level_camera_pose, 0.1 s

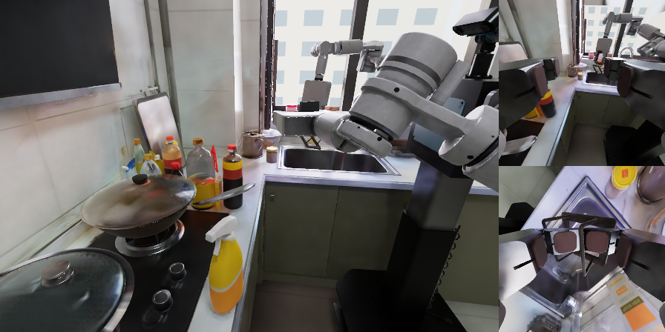R 336 369 1387, -13 99 -9, -54 0 84, 0. L 140 147 736, -1 14 99, 100 1 1, 102. Camera 767, 0 38 92, 100 0 0
R584592597487599491446500584000 L535537434499514599600501501102

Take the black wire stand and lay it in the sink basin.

L536538435500514599600500500101
